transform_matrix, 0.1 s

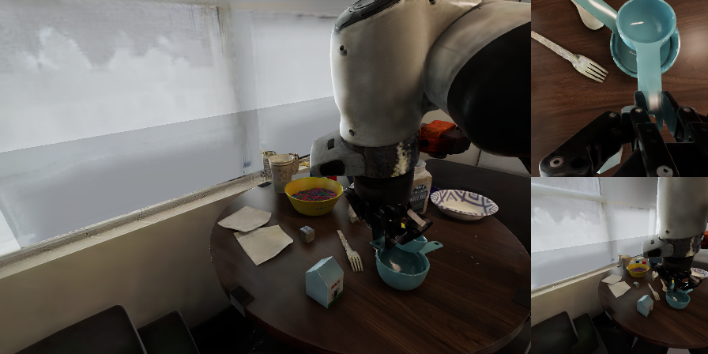R 434 233 138, 3 -34 -94, -97 20 -10, 21. Camera 297 611 413, 69 -62 -38, -69 -72 -8
matrix: -0.224 -0.974 0.028 0.434 -0.918 0.202 -0.341 0.233 0.327 -0.102 -0.940 0.138; gripper: 0.021

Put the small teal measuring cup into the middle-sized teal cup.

matrix: -0.235 -0.972 -0.003 0.437 -0.928 0.225 -0.297 0.246 0.290 -0.067 -0.955 0.142; gripper: 0.000
